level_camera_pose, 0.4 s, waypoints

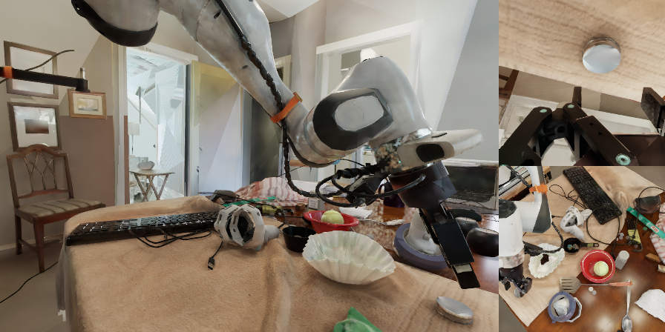R 319 181 347, 37 91 -20, 46 1 89, 61. Camera 244, 0 9 100, 100 -2 0
R580545337537591480546501589061

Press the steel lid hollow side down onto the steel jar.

R578558336537591480546501589062
